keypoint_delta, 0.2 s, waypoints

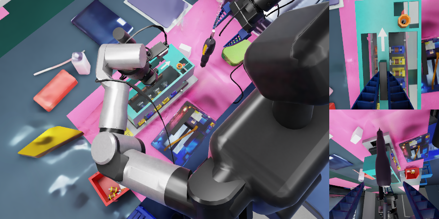R 197 874 583, -59 77 -25, 39 0 -92, 79. L -52 959 467, 25 94 24, 68 0 -73, 14. Camera 1150, 0 94 33, 100 0 0

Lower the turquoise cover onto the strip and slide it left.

R500500500498500504502500496 L501511499490500508509500488
